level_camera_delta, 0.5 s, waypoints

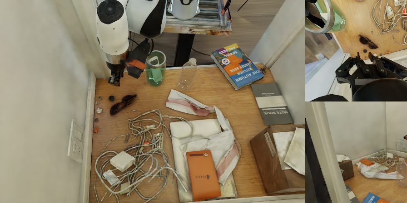R -140 675 444, -9 99 5, -26 2 -97, 41. Camera 815, 0 89 45, 100 0 0

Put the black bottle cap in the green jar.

R448607481500530505499
